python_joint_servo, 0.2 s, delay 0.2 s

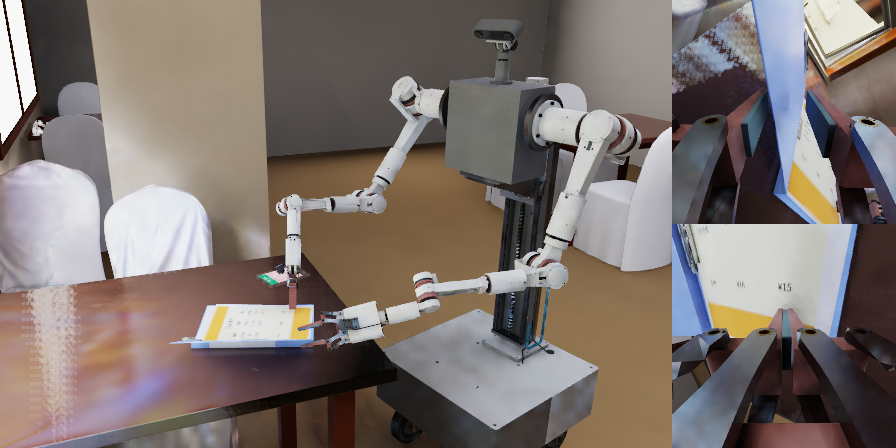R joints 131 -92 -83 -58 24 80 30, 712 -165 24, 34 47 -81, -47 -66 -58, 0. L joints -111 -92 116 -68 -47 17 -14, 846 102 87, 78 -57 -26, -17 -60 78, 35. Torso joints 558. Base. Camera 1574 1204 864, -56 -75 -34, -80 60 0
right.servo_j([2.295, -1.600, -1.443, -1.010, 0.422, 1.403, 0.526])
right.gripper.move(0.000)
left.servo_j([-1.940, -1.604, 2.033, -1.187, -0.816, 0.298, -0.237])
left.gripper.move(0.035)
torso.move(0.558)
base.move(0.000, 0.000, 0.000)

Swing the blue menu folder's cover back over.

left.servo_j([-1.953, -1.644, 1.973, -1.169, -0.715, 0.386, -0.354])
left.gripper.move(0.034)
base.move(0.000, 0.000, 0.001)
